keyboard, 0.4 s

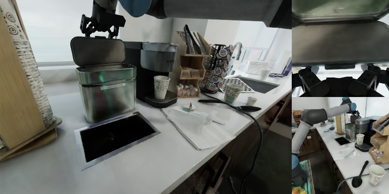R -209 4 577, -41 77 49, -77 0 -63, 85. Camera 324, 2 42 91, 100 -5 0

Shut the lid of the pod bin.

> d12 s15
